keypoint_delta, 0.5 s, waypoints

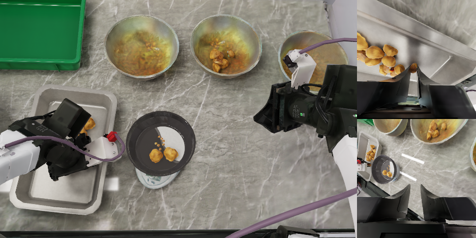R 244 686 295, -49 69 53, 86 31 40, 29. L -201 829 195, 18 98 4, 27 -1 -96, 15. Camera 848, 7 93 37, 100 -8 0

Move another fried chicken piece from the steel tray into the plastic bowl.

R500500500496499498504502501 L499472497488502496491503487
